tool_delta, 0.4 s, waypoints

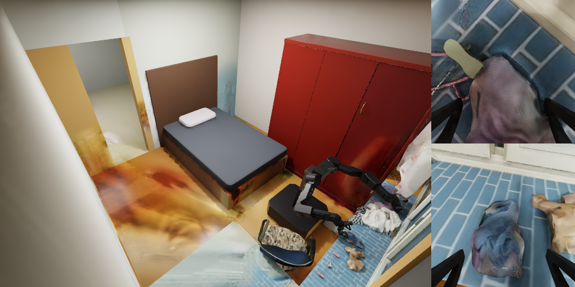R 1189 1782 1009, 64 54 -55, -62 -6 -78, 99. L 1838 1828 1317, 50 86 1, -11 8 -99, 100. Base. Camera 1852, 0 61 79, 100 0 0

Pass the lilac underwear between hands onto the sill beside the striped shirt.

R520501479499501499501 L499500501500500500501 B500500500
